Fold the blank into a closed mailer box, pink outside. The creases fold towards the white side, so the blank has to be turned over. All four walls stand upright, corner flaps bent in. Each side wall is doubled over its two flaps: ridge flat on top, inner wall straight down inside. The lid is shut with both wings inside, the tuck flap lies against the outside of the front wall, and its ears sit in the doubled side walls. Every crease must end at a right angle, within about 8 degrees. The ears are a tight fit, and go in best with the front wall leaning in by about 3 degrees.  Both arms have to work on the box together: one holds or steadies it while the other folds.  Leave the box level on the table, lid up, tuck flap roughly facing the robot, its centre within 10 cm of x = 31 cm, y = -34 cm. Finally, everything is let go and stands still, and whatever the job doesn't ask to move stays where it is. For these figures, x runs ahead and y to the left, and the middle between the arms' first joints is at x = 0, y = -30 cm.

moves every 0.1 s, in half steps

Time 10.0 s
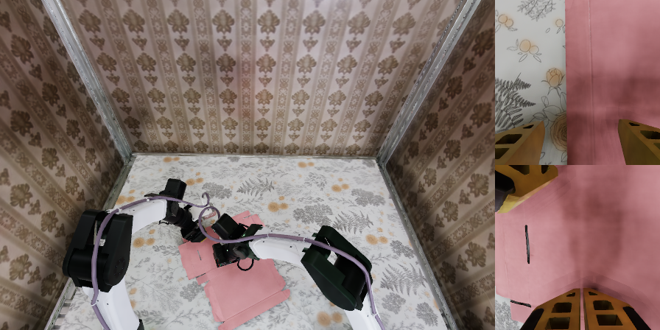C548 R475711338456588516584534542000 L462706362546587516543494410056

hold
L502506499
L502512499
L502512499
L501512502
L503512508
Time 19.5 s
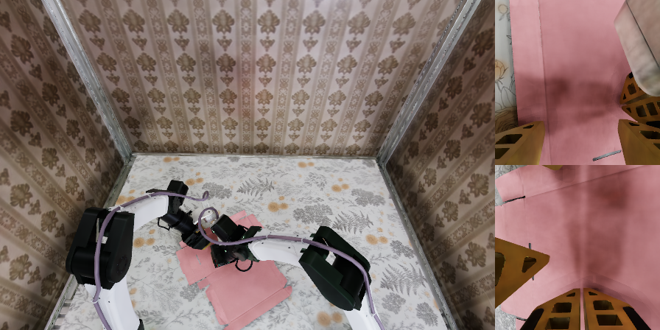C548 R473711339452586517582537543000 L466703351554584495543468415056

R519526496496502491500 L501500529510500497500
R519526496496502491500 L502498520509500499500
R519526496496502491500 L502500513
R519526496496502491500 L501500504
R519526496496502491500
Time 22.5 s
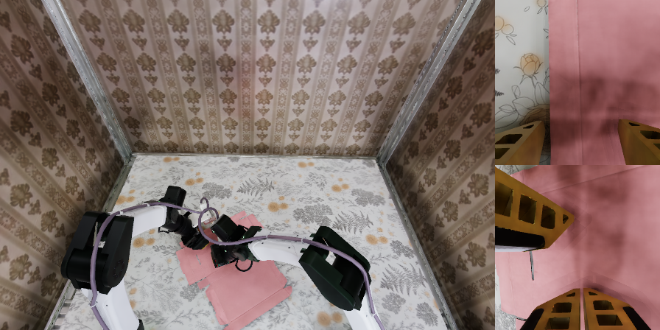C548 R473711339452586517582537543000 L463710356549586513549485414055

R519526496496502491500 L497504510505500504500
R519526496496502491500 L496504508505500504500
R519526496496502491500 L496504508505500504500
R519526496496502491500 L497504507
R519526496496502491500 L498502504
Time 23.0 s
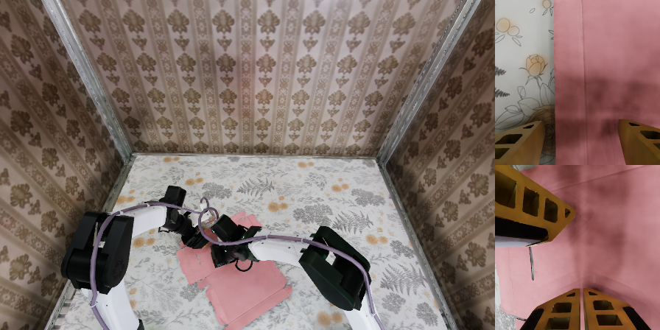C548 R473711339452586517582537543000 L462710357548586515549488414055

R519526496496502491500
R519526496496502491500
R519526496496502491500
R519526496496502491500
R519526496496502491500 L504502492
R519526496496502491500 L507502485
R519526496496502491500 L509502479
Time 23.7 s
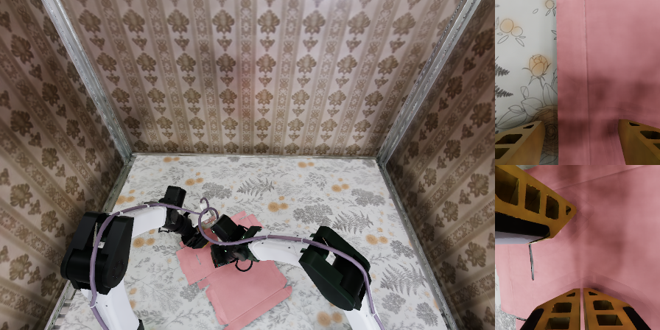C548 R472711339452586517582537543000 L462710358548586517550489414055

R519526496496502491500 L511502475
R519526496496502491500 L512496472492500499500
R519526496496502491500 L512492472485500496500
R519526496496502491500 L510486473480500492500
R519526496496502491500 L512482472477500489500
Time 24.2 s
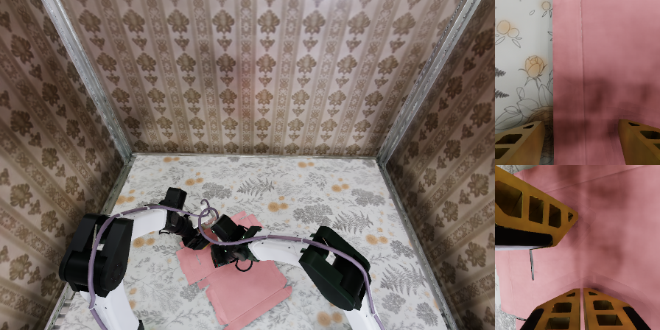C548 R472711339452586517582537543000 L463710357548586517550489414055

R519526496496502491500 L511472475466500483494
R519526496496502491500 L510466483459500478494
R519526496496502491500 L509468486450502472486
R519526496496502491500 L507476485445502468490
R519526496496502491500 L506484478457502474495
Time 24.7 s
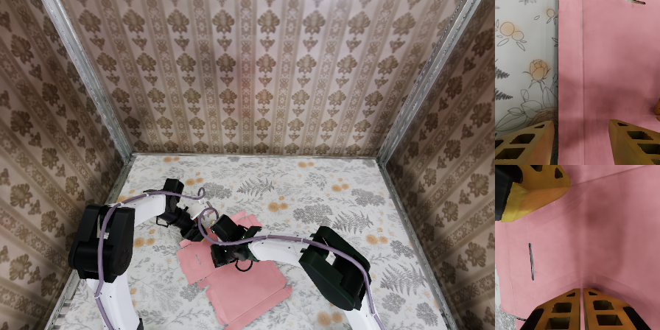C548 R472711339452586517582537543000 L463707359555583502550469419040

R519526496496502491500 L510484473469504481500
R519526496496502491500 L514482468481506487500
R519526496496502491500 L513482481486504488500
R519526496496502491500 L512484486490504490500
R519526496496502491500 L510484490491504491500
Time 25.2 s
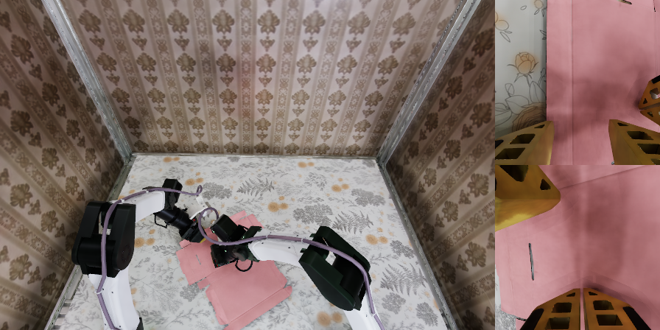C548 R472711339452586517582537543000 L463705356559581495547460421040

R519526496496502491500 L510488493493502493500
R519526496496502491500 L505494494494502495500
R519526496496502491500 L503500493
R519526496496502491500 L499502496
R519526496496502491500 L500500500
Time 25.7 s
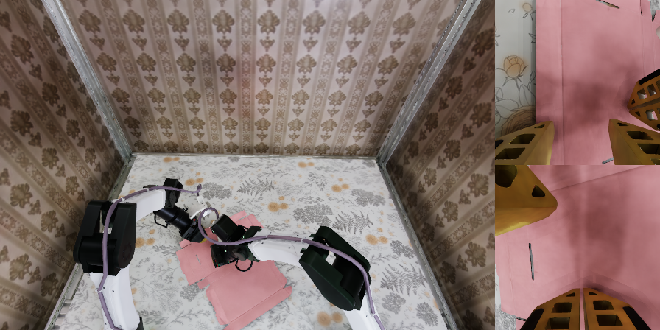C548 R472711339452586517582537543000 L464704355561578491545456422040

R519526496496502491500
R519526496496502491500 L498498504
R519526496496502491500
R519526496496502491500
R519526496496502491500
R519526496496502491500 L496500505509500506515
R519526496496502491500 L496498508517500510515
R519526496496502491500 L494498509525500514509
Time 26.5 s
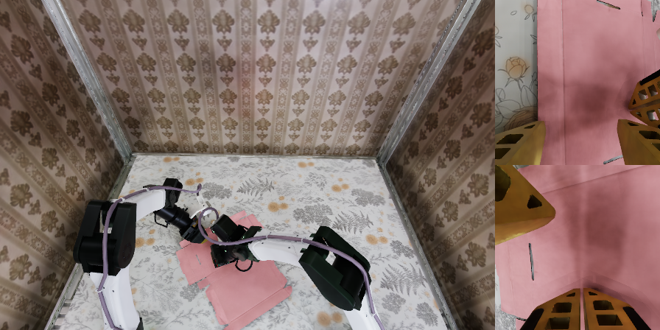C548 R472711339452586517582537543000 L464705355561579492545457422054

R519526496496502491500 L491498511530498518500
R519526496496502491500 L488500518539498524500
R519526496496502491500 L490504527545498524500
R519526496496502491500 L491508529544498523500
R519526496496502491500 L491510526534496517500
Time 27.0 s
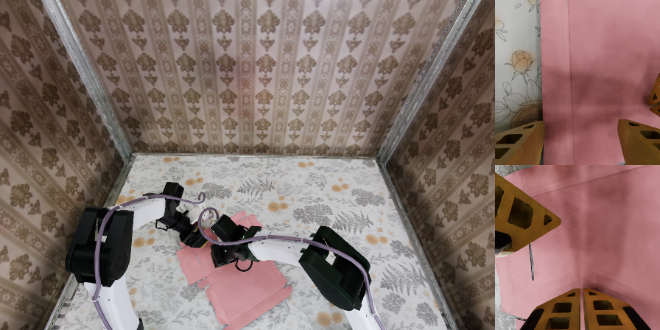C548 R472711339452586517582537543000 L463707355554584502547472416055

R519526496496502491500 L493508525527496513500
R519526496496502491500 L495502521520496510500
R519526496496502491500 L497504517516496508500
R519526496496502491500 L500508510514496505500
R519526496496502491500 L499510506511496505500
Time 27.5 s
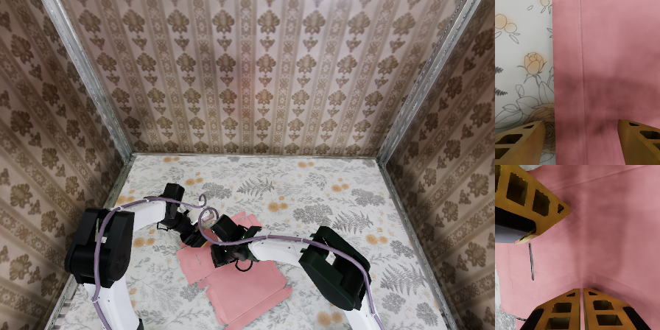C548 R472711339452586517582537543000 L462709357551585509548480415055

R519526496496502491500 L498508504509496506500
R519526496496502491500 L498508501509496506500
R519526496496502491500 L498508501507496507500
R519526496496502491500 L497508500507496507500
R519526496496502491500 L497508500506496505500
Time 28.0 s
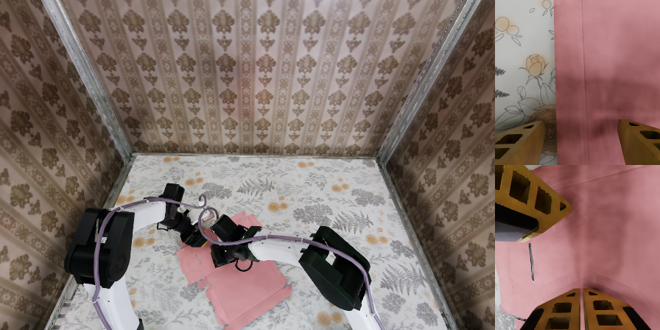C548 R472711339452586517582537543000 L462709357551585510548481414055

R519526496496502491500 L497508500506496505500
R519526496496502491500 L497508500505496506500
R519526496496502491500 L497508500505498506500
R519526496496502491500 L497508500505498506500
R519526496496502491500 L501508494504498505500
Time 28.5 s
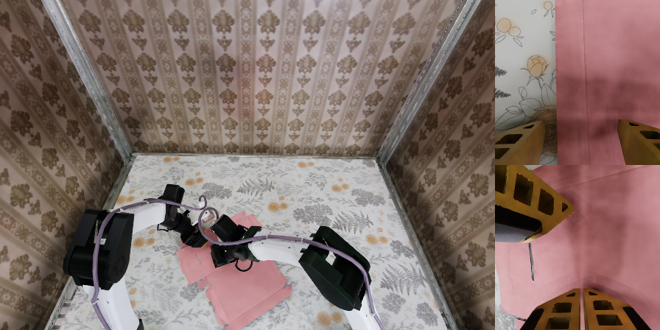C548 R472711339452586517582537543000 L462709358551585512549483414055

R519526496496502491500 L502508489502498506500
R519526496496502491500 L504508485
R519526496496502491500 L508506480
R519526496496502491500 L510506476
R519526496496502491500 L510506473
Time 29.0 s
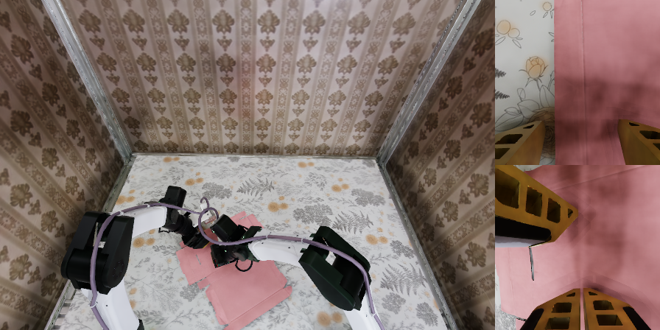C548 R472711339452586517582537543000 L463710357549586516550487414055

R519526496496502491500 L507506475
R519526496496502491500 L505504479494500499500
R519526496496502491500 L503504480493500500500
R519526496496502491500 L502504479493500500500
R519526496496502491500 L502504479493500500500
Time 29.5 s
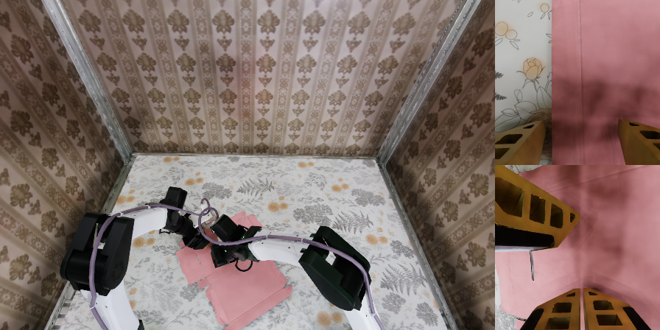C548 R472711339452586517582537543000 L463710357549586516550488414055

R519526496496502491500 L503504480493500500500
R519526496496502491500 L503504480493500500500
R519526496496502491500 L501504484493500500500
R519526496496502491500 L501504484493500500500
R519526496496502491500 L501504484494500499500
R519526496496502491500 L502506482501500504500
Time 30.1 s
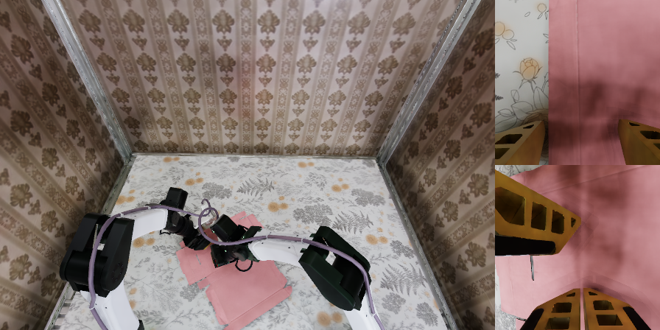C548 R472711339452586517582537543000 L464710356548586516550488414055

R519526496496502491500 L504508478509500509500
R519526496496502491500 L505506479506500508500
R519526496496502491500 L504504482
R520526498496502491500 L505504486
R522526496496502491500 L505502486
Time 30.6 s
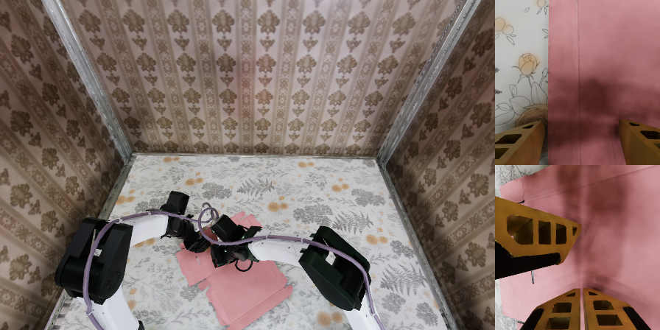C548 R472711338452586517582537543000 L464710355544587522553494415056

R522526496496502491500 L505504486497506500500
R522526496496502491500 L505504486497506500500
R520526498496502491500 L505502486497506500500
R522526496496502491500 L505504486497506500500
R520526498496502491500 L507494485496506498500
R520526498497502490500 L507484485496506498500
R522526496497502490500 L508476484493506497500
R522526496496502491500 L509468481492506496500
R522526496496502491500 L511470485492506496500
R523526498496502488500 L513470488495508494500
R523526498496504488500 L516472491497510492500
